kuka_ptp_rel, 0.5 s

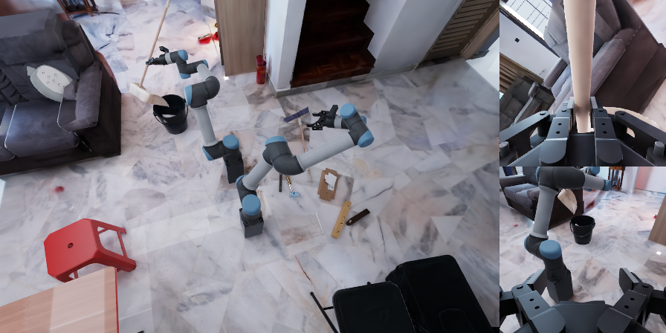R joints -182 -64 37 -8 -49 -155, 450 32 840, -60 67 -43, 74 67 0, 85. L joints -84 -60 75 -163 -28 20, -430 947 759, -92 30 -25, 38 56 -73, 17. Camera -175 -786 1945, 15 48 -86, 96 -29 0

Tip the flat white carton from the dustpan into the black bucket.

R: GRIP(84.6)
L: PTP_REL {A1 -6.75, A2 3.62, A3 1.10, A4 -2.14, A5 -3.60, A6 -6.97}
L: GRIP(0.0)
